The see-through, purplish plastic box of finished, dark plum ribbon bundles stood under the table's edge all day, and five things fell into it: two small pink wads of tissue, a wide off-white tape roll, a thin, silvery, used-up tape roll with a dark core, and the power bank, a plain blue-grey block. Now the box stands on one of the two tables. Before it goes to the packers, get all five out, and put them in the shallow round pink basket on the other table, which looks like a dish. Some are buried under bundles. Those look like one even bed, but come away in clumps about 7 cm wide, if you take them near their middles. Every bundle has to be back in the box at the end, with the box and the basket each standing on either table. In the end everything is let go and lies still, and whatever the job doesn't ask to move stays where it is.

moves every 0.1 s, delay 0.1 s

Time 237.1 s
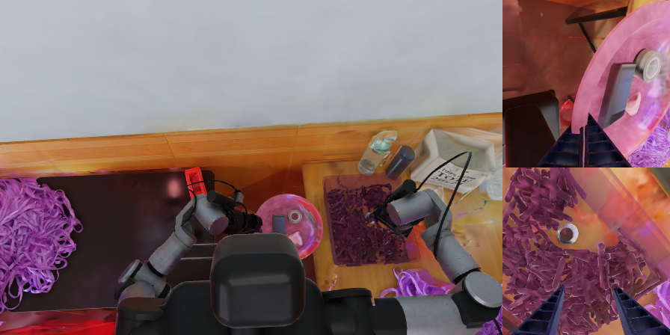C565 R610805338510598515578502438057e617713271 L507815335555583507582444511004e424765285

R496501515502498497500
R494501515502498498500
R496500512502499498500
R497500509
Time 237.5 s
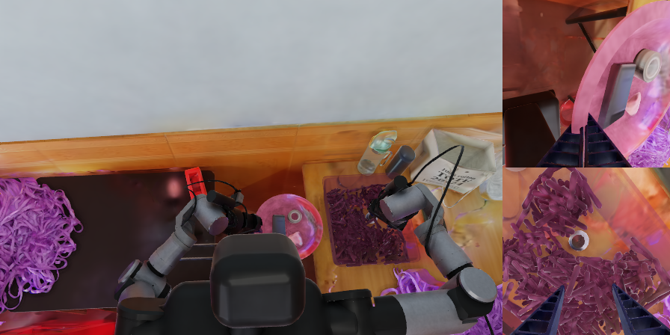C565 R608805344513597518580501440057e616716274 L507815335555583507582444511004e424765285

R497500508501499499500
R498500508501498499500
R498500507501499498500
R498500507501499498500
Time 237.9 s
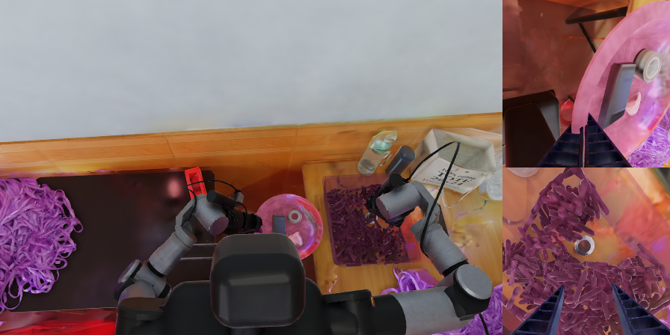C565 R607805347514597520581500441057e615718276 L507815335555583507582444511004e424765285

R498500505
R499500503
hold
hold
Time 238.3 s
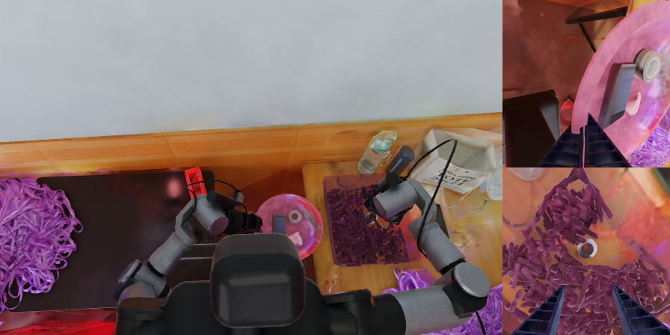C565 R607805348515597521581500442057e614719277 L507815335555583507582444511004e424765285

hold
R502511502500501500500
R504521504500502500500
R505530505
R506533507501502500500
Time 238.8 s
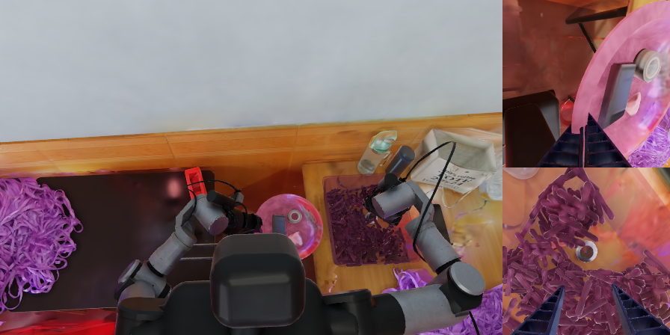C565 R608811349516597521581499441057e613723278 L507815335555583507582444511004e424765285

R504523504
R503519504
R504519507
R503521504
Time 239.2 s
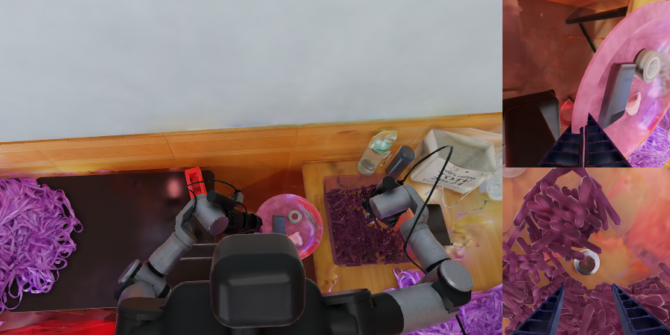C565 R609821352516596521580500440057e610729279 L507815335555583507582444511004e424765285

R502511503
R501509502
R502510503
R502511502
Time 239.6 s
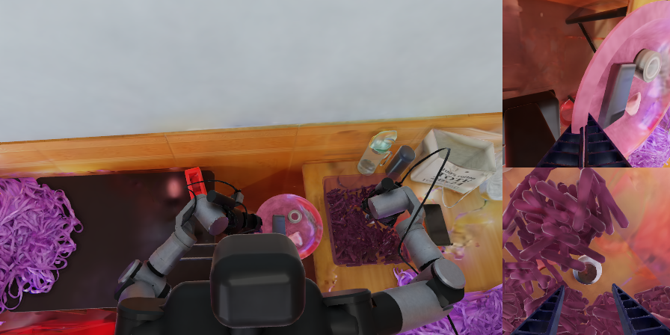C565 R610826352516596521580500440057e608733281 L507815335555583507582444511004e424765285

R502508503
R501507503
R501507502
R501507502
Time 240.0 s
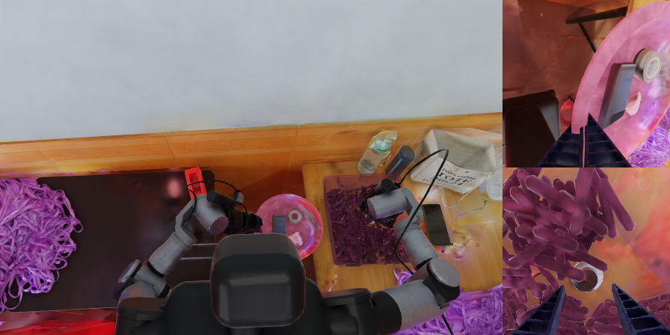C565 R611830353516596521580500440057e607735282 L507815335555583507582444511004e424765285

R501506502
R501503502
hold
hold
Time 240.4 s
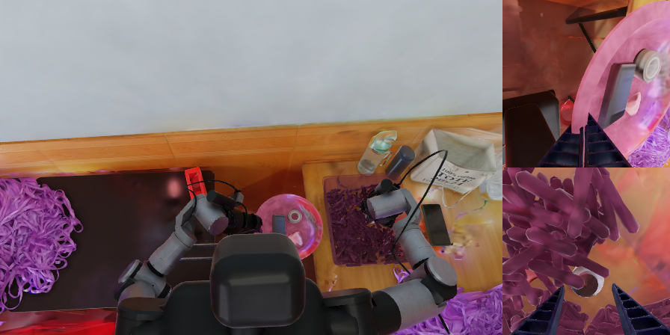C565 R611832353516596521580500439057e606736283 L507815335555583507582444511004e424765285

hold
R500503502
R500506502
R500504501
R500504501
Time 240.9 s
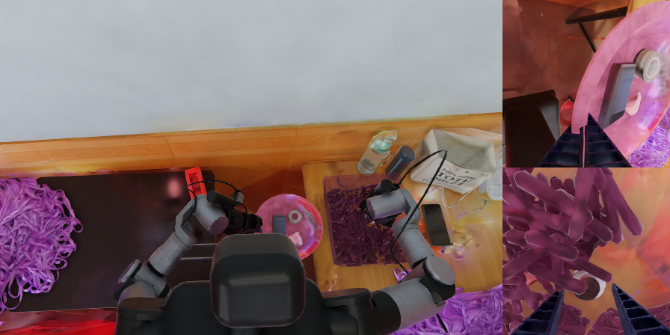C565 R611833354516596521580500440057e605737283 L507815335555583507582444511004e424765285

R501506502
R501505501
R501505501
R500506501
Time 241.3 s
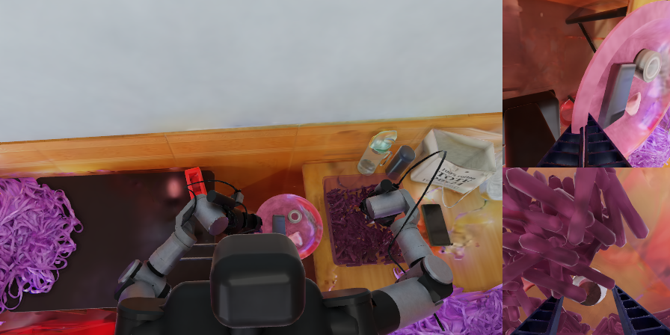C565 R611835355516596521580500440057e604738284 L507815335555583507582444511004e424765285

R500504500
hold
hold
hold
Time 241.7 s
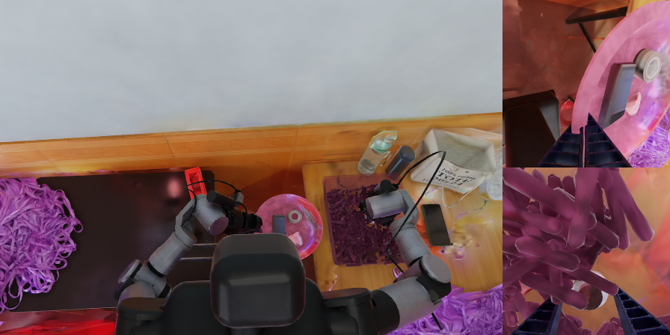C565 R611836355516596521580500440057e604738284 L507815335555583507582444511004e424765285

hold
R500501500499500500460
R500501500499500500460
R499500500500501501460
R499500500500500501460
